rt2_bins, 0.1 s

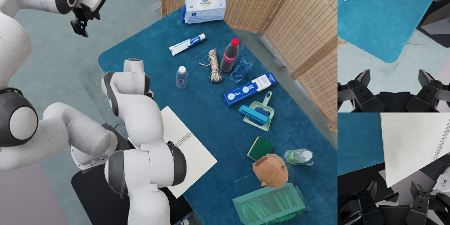R 168 235 44, -41 -58 -70, 15 -80 58, 60. L 218 608 334, 0 0 -100, -83 -56 0, 84. Camera 189 -61 1130, 14 25 -96, 87 -50 0

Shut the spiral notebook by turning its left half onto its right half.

0 126 123 124 128 128 128 75 128 128 128 128 128 128 2
